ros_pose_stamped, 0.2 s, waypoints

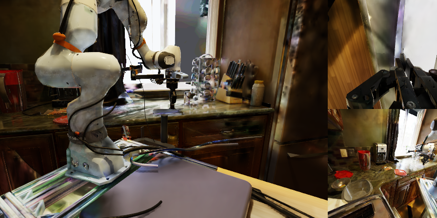R 547 -33 42, 0 0 -100, 77 64 0, 9. Camera -347 -548 295, 81 52 -25, 54 -84 0
pose: {position: {x: 0.5474, y: -0.0329, z: 0.0419}, orientation: {x: -0.423, y: -0.906, z: 0.001, w: 0.001}}
gripper: {position: 0.0087}

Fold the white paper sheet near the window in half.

pose: {position: {x: 0.5488, y: -0.0321, z: 0.0422}, orientation: {x: -0.422, y: -0.906, z: 0.002, w: 0.002}}
gripper: {position: 0.0001}
